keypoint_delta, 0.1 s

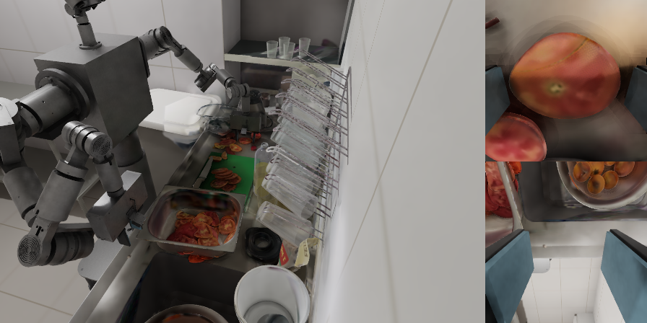R -294 623 479, -1 100 0, -28 -1 -96, 47. L 16 871 1280, 1 100 1, -97 0 23, 82. Camera 888, 0 63 78, 100 0 0

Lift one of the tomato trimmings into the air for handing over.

R500500500498500496501500504 L500502500500500500500500500
